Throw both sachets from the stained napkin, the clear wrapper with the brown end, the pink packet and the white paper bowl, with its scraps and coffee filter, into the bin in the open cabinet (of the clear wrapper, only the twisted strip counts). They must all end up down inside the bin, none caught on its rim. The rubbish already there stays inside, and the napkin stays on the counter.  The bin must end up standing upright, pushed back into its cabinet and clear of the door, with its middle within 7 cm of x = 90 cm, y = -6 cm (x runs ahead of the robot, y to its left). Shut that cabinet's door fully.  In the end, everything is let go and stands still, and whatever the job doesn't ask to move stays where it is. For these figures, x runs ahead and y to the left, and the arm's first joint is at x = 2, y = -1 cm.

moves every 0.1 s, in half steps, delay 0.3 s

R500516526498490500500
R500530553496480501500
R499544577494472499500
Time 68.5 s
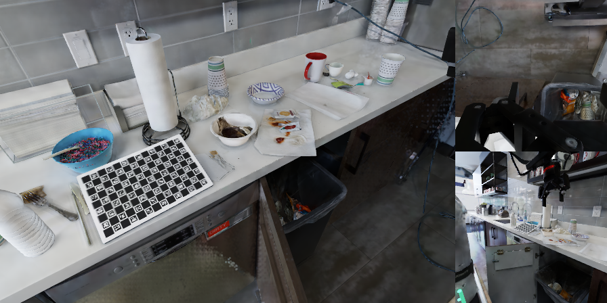C540 R622560377527596498416522450089e638489264

R502538570494476499500
R504538578493474497500
R503534587495470497500
R502536595496466499500
R502526581496472499500
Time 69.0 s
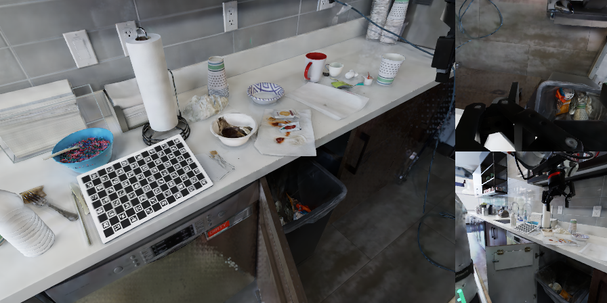C540 R622567384526596498422520440089e637488270

R502528583495472497500
R503530589495470497500
R502536597495466497500
R502530583495472497500
R503532585495472497495
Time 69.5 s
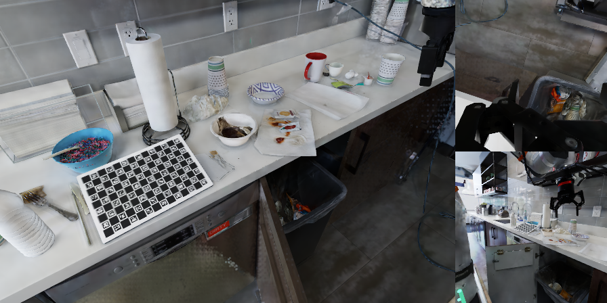C540 R622575397526597500434518427089e633487282

R501534589495470497495
R500536597496468499500
R500530581496474499500
R498534583496474499500
R497536587496470501500
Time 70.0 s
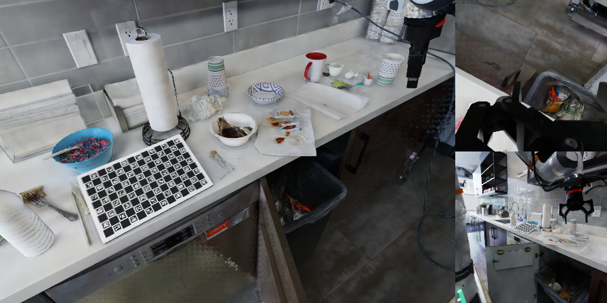C540 R622582410527596502449516416084e629488295

R496540596494468501500
R496532581494474501500
R499536585494474501500
R497538591494472503500
R499542599494470503500
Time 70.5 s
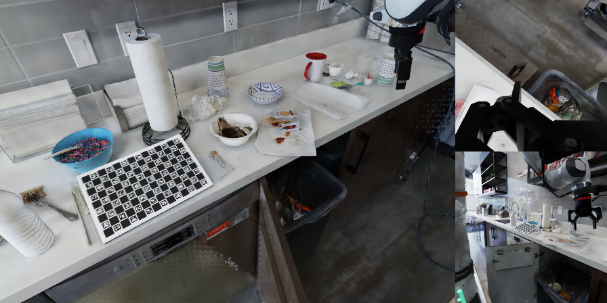C540 R622589423528596504465514407084e624492307

R501534585496476503500
R501538587496474503500
R497540591494472503500
R497544600494468503500
R497536585494474503500
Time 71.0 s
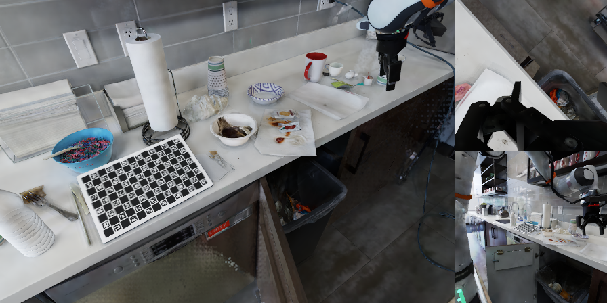C540 R622597436528596505482511402084e620497319

R495540588494474503495
R494542592495472505495
R493546600495468505500
R493538586497474505500
R493542588497474505500
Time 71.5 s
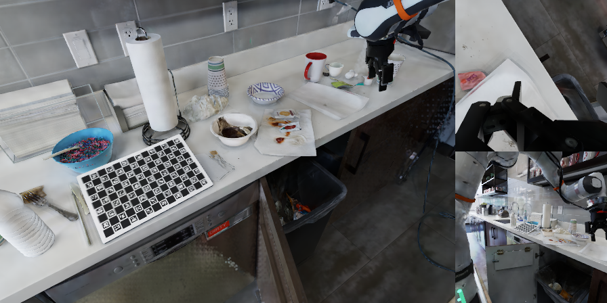C540 R622604449528596506499507400081e618505331

R492542592495472505500
R492544596495470505500
R494538584495474505500
R495536574493478505500
R495530563492480503500
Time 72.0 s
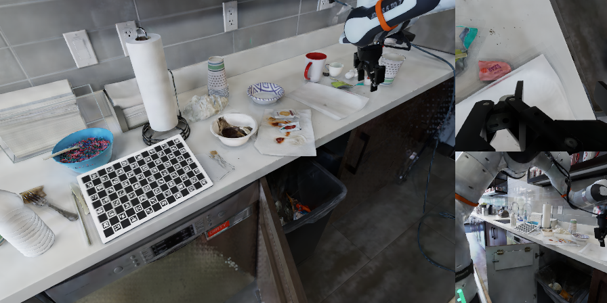C540 R621612463526596509517504402079e618516342

R494524557493482505500
R493522550493486505500
R494518541495488505500
R495516535495490505500
R494512529495492505500
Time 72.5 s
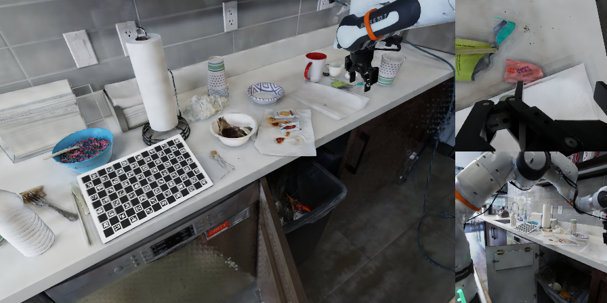C540 R621618474525596510531502405079e618528350

R494510527495492505500
R494510525495492505500
R496510525495492507500
R495510519495494507500
R496506513497496507500
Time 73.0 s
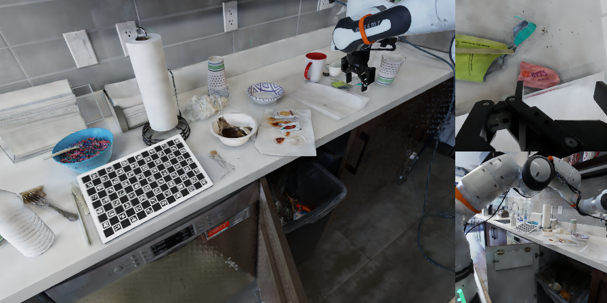C540 R621621479525596510536500407079e618536355

R497504509497498507500
R497502505497500505500
R494500503497500507500
R494500501497500505500
hold
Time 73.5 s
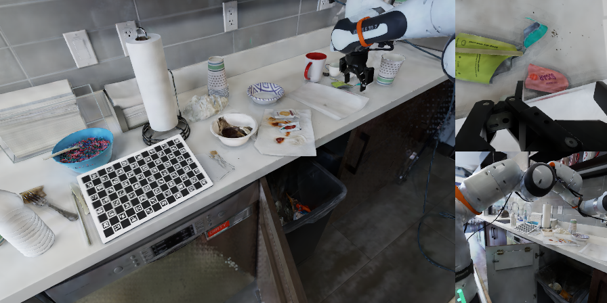C540 R621622482525596511539500408079e619540356

hold
hold
hold
hold
hold
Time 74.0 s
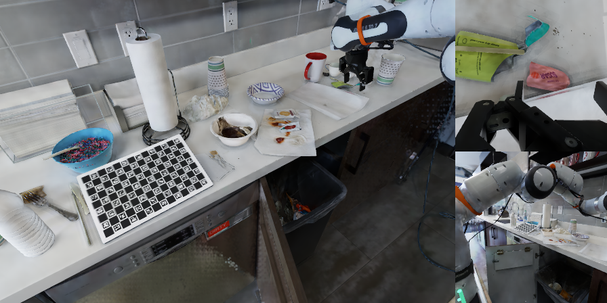C540 R621622482523597509539500408079e619542357

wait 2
R502504502500498500500
R505508503502496498500
R507512505
R507514509
R510518511504496497500
R510516515506496497500
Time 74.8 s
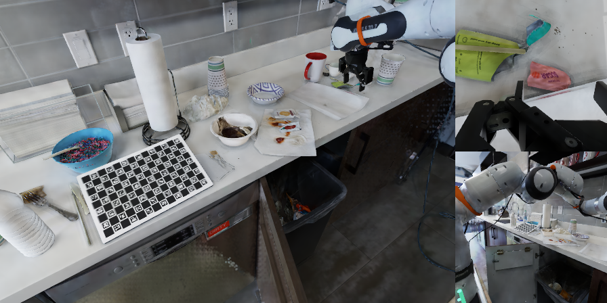C540 R621623482523597509540499408079e620543357

R509516517507496495500
R509518517507494495500
R509516517507494495500
R510518515507496495500
R510518513507498495500
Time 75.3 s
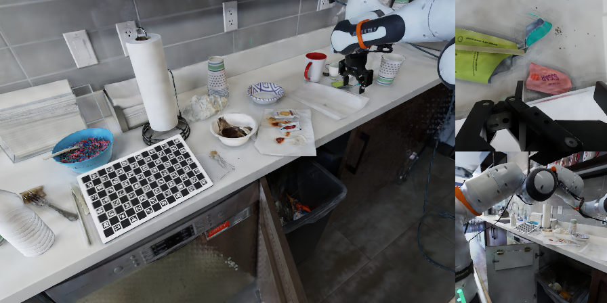C540 R621625482523597509541499409079e620544358

R512516512505498495500
R512518510505498495500
R512518510505498495500
R510516513507498495500
R510518513507498495500
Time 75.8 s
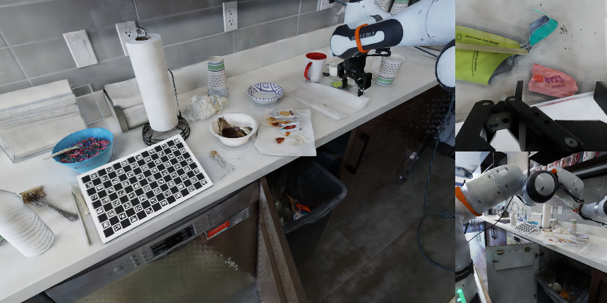C540 R621628482523597509542499409079e620545358

R510520511507498495500
R510518511505498495500
R509518509505498495500
R510518511505498495500
R510516511507498495500
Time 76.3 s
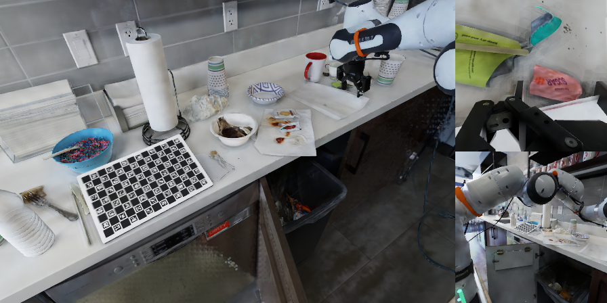C540 R621631483522597509542499409079e620547359

R510518511507498495500
R510522511507500495500
R511524508505500495500
R511530506505500495500
R511536506505500495500
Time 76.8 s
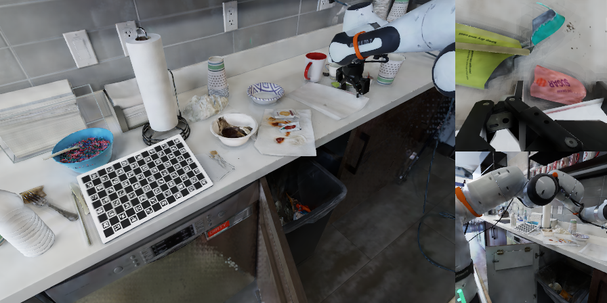C540 R621633483522597510542499409079e620548359

R511538506505500495500
R511544506505500495500
R500500500500500500500
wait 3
R502500500500500498460
R502500500500500498460
R502502502500500498460
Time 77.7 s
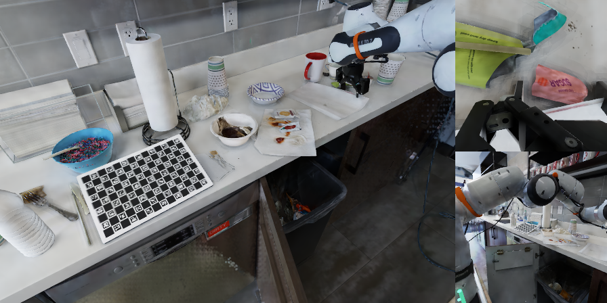C540 R621633483522597510542500409079e620548359

R502508500500500498460
R502512500500500500460
R502512500500500500460
R502512500500500498460
R502512500500500498460
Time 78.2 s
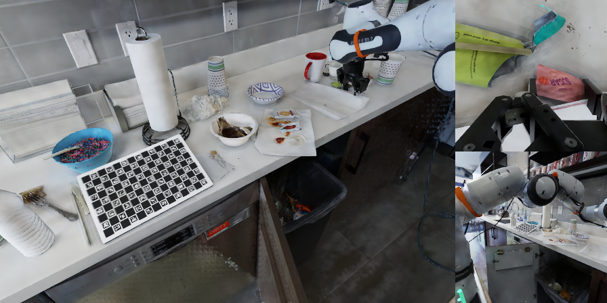C540 R621632483522597510542500409054e620548359

R502512500
R502512500
R502512500
R502512500
R504484497
R505456495
R513424482
R521392466
R519406465
R515434463
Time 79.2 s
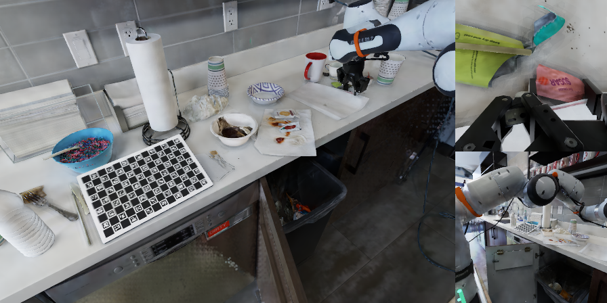C540 R621630484522597510542500409054e620546358

R507466467
R506488471
R504494475
R505492479
R504490483
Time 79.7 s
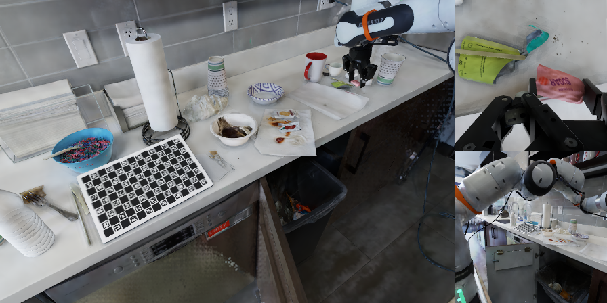C540 R623619482522597511542501409054e621539356

R504496485
R502504490
R501510494
R500510500
R499508506
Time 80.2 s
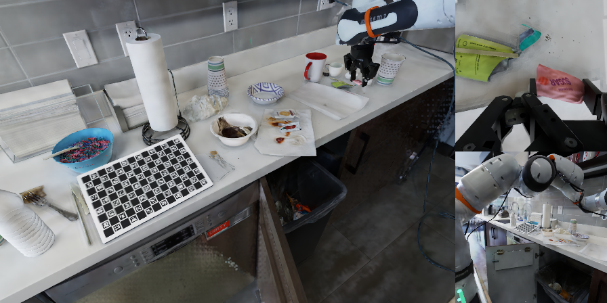C540 R623617480522597510542499409054e621536355

R499502508
R499500508
R499500506
R499500506
R499500504
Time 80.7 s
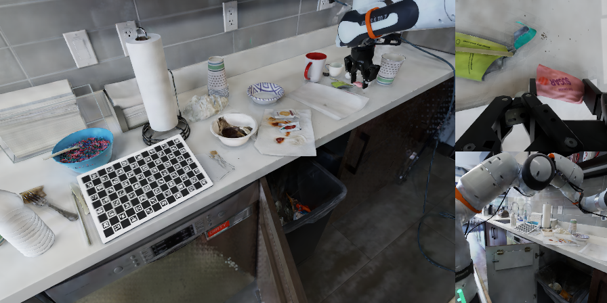C540 R623618479522597509542499409054e621535354

R501500504
R501500504
R501500504
R501500504
R501500504
R501500504
R501500504
R503502504
R502502502
R502504502
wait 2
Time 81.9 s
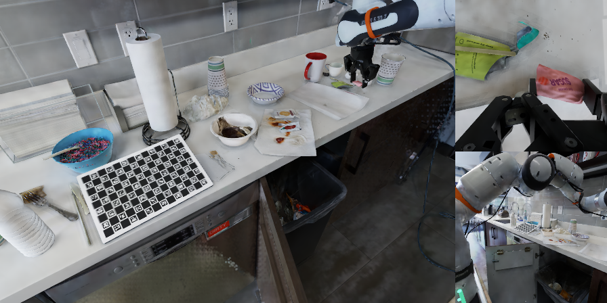C540 R623618479522597510543499410054e621535354

hold
hold
hold
hold
R503494469503508504490
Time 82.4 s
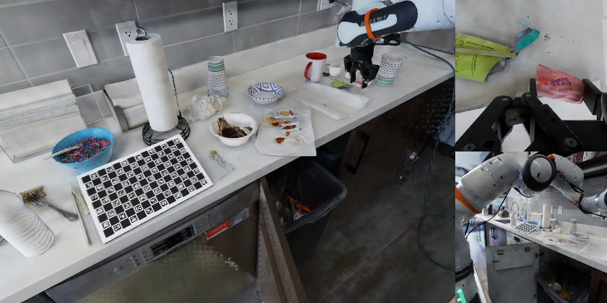C540 R623618480523597510542499409054e621535354

R509490440507518505490
R513486409509526509490
R512482403505522507490
R509482385505522509490
R505484374506524511490
R504490364508528513490
R502494378506522513490
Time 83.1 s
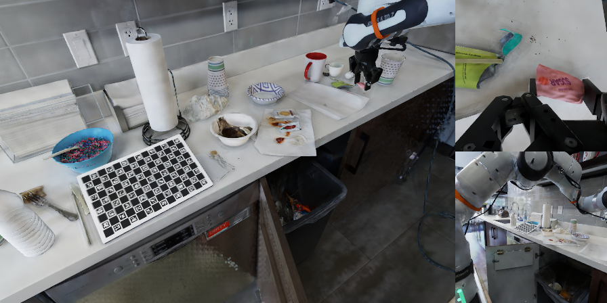C540 R625618475522597512532505405054e622526350

R499500375506522513490
R497506371508524515490
R494512365509528517490
R492508380508522515490
R488514380509522517490
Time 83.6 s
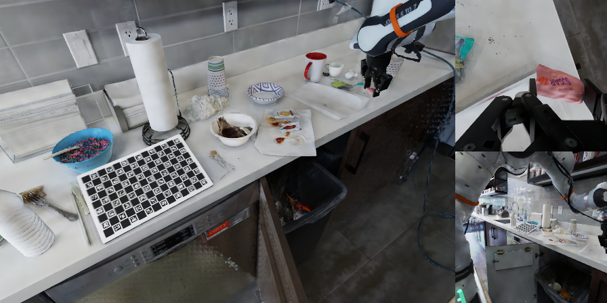C540 R627617460519597514516511402054e623512339

R484520381509524517490
R481530375509526519490
R482524393508522515490
R479530398509522517490
R475538401509524517490
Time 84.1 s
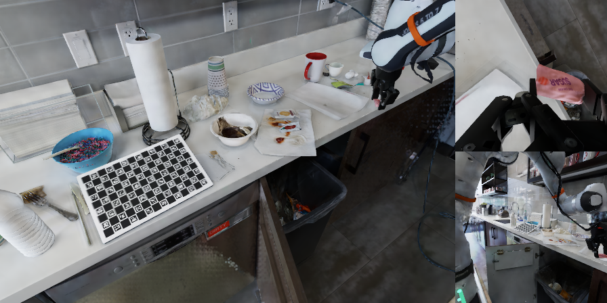C540 R627621444515597517500517401054e624503329

R473548399509526519490
R477538412509520517490
R474544419509522517490
R470548424509524517490
R466558422509526519490
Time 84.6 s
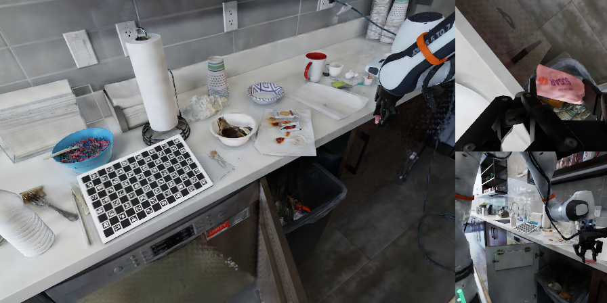C540 R624630431510598520485521403054e624500324

R470548434506520515490
R467558442506520515490
R462566451509524517490
R456576452509526519490
R463566457506520515490
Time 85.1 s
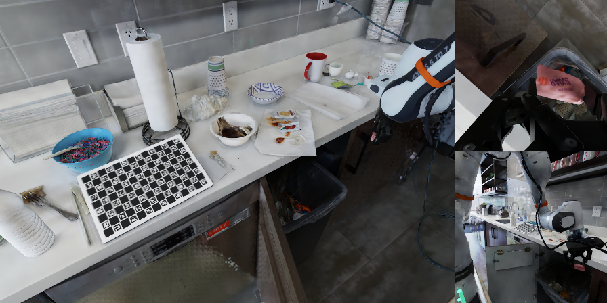C540 R620641422505597523470524408054e623500324

R464568463504520516490
R465570469507522517490
R462576473507526519490
R472564474504522516490
R470568478504522516490
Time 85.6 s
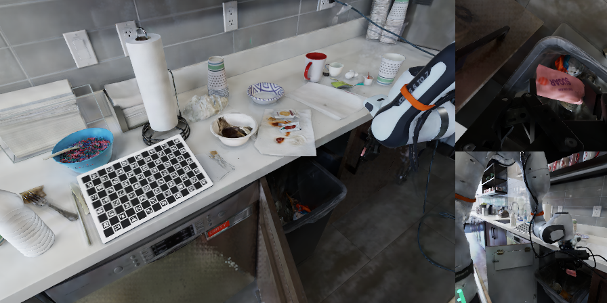C540 R613654416500596527456524414054e621505331

R465568485505524518490
R458574492507526519490
R465562495504520516490
R464566501505522518490
R460568506505524518490
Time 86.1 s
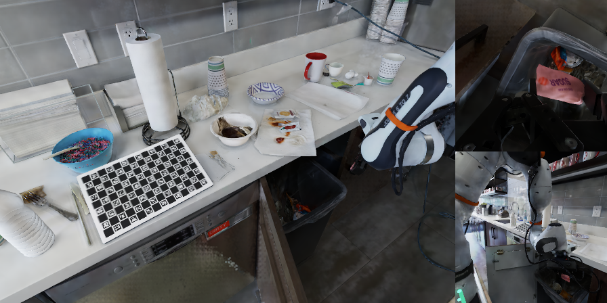C540 R606667413495595530442522421054e620514341

R455574509505526519490
R462562506505520518490
R459564510505522518490
R458564514505524519490
R450570518505526519490
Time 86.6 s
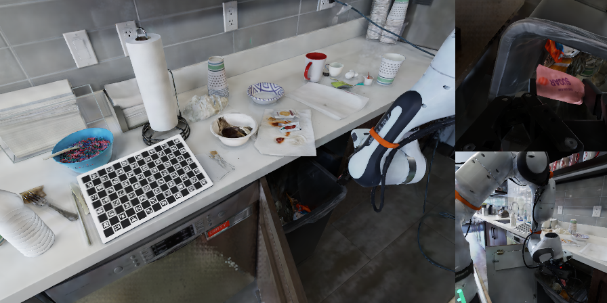C540 R598680413490594533431517430054e620527350

R460556514505522518490
R456558519503522518490
R451558524503524520490
R448560528503526520490
R455550525503522518490
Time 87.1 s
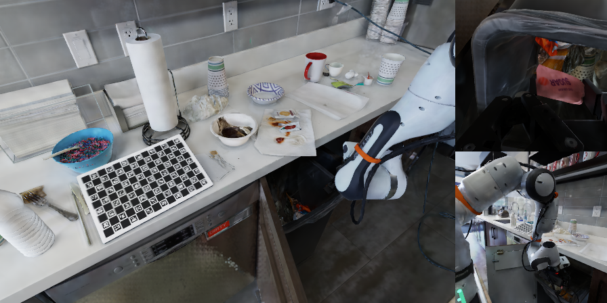C540 R590693415484592536421510439054e619541357

R457544525502520516490
R461534524502518514490
R465526523502518512490
R469518521502516512490
R474514516501514510490
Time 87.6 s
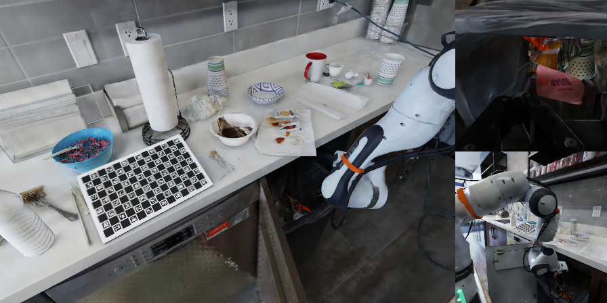C540 R581704419480590538414502449054e619554360

R478510513501512508490
R481506511501510506490
R483504509503508506490
R483504507501508506490
R482504505501508506490
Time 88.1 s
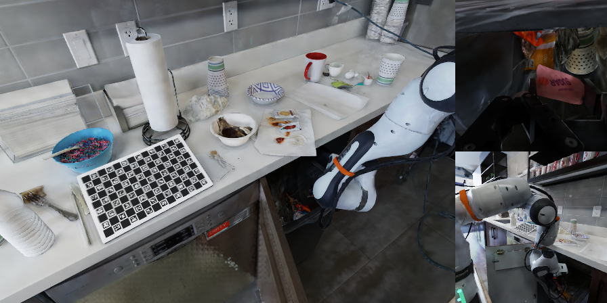C540 R576709422477589539411497455054e618562361

R484502504501508504490e490508499
R490498501501506504524e490502499
R492496499502504502524
R496494499502502500524
R498492498502500500517
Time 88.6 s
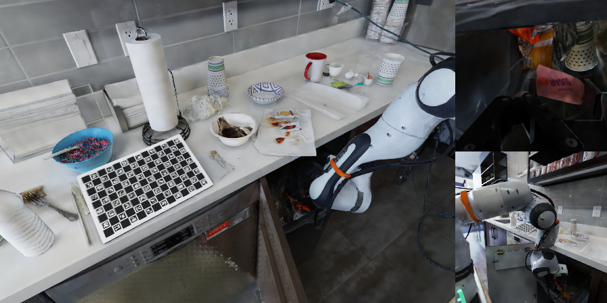C540 R574711423476589540409495458054e618565361

R498492498502500500508
R500492498
R502492498
R501492496
R501494496
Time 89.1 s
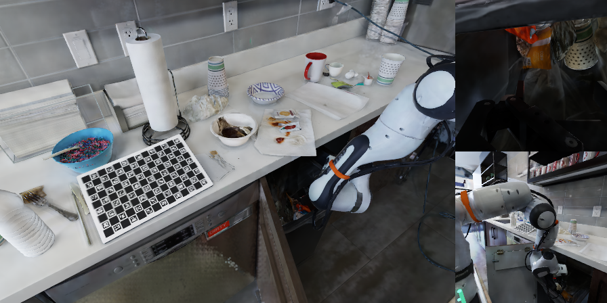C540 R573711424476588540409494460077e617565361

R501494494
R501496494
R501496494
R501496496
R502494498
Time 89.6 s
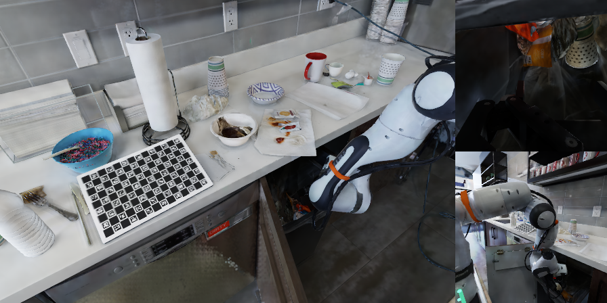C540 R573711424476588541409494459077e616565361

R502494498
R502496500
R500498498
hold
hold
